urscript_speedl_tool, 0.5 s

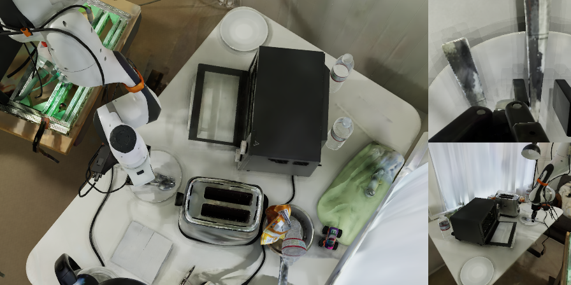R -234 1423 362, -1 100 1, 33 -1 94, 25. Camera 1449, 0 95 31, 100 0 0

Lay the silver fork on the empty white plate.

speedl(in_tool([0.001, 0.000, 0.001, 0.00, -0.01, 0.00]), a=5)
rq_move(180)
